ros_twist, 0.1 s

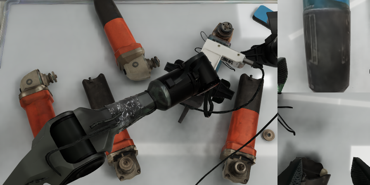R 396 -311 101, 22 0 -97, 6 -100 2, 51. L 337 -140 99, 31 -16 -94, -46 -89 0, 85. Camera 3 2 886, 37 1 -93, -1 -100 -1

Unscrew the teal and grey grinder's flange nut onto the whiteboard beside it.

right_twist: {linear: {x: 0.088, y: 0.099, z: 0.039}, angular: {x: 0.03, y: -0.11, z: -0.69}}
right_gripper: {position: 0.051}
left_twist: {linear: {x: 0.000, y: 0.000, z: 0.000}, angular: {x: 0.00, y: 0.00, z: 0.00}}
left_gripper: {position: 0.085}
